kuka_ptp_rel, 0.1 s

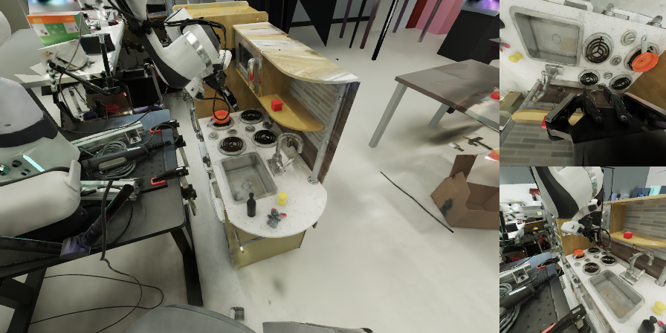R joints -13 34 20 -123 -102 171 89, 576 156 223, 44 6 -89, -22 97 -4, 46. Camera 431 -603 662, 19 68 -71, 96 -27 0

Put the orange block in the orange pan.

PTP_REL {A1 -1.10, A2 -0.55, A3 -0.11, A4 0.56, A5 -0.83, A6 0.40, A7 1.50}
GRIP(46.4)
